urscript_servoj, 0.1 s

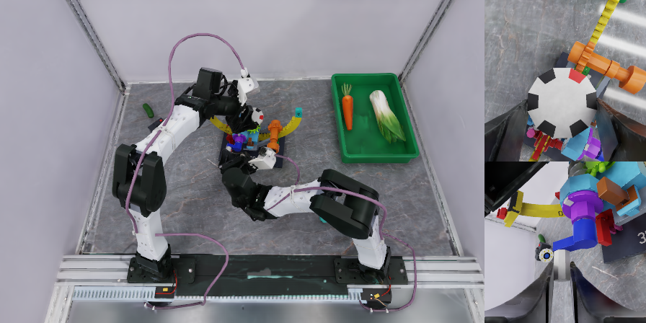R joints 65 116 63 40 59 69, 326 105 137, 99 9 -14, -7 -54 -84, 16. L joints -20 110 91 -24 41 30, 429 36 183, 29 -82 -50, -94 -34 2, 70. Camera -149 24 948, 48 4 -88, 1 -100 -4
servoj([1.1386, 2.0177, 1.0957, 0.6927, 1.0365, 1.2000]) # right
rq_move(206) # right
servoj([-0.3504, 1.9116, 1.5955, -0.4113, 0.7204, 0.5223]) # left
rq_move(35) # left

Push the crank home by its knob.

servoj([1.1183, 1.9337, 1.0556, 0.6990, 1.0518, 1.1934]) # right
rq_move(255) # right
rq_move(41) # left
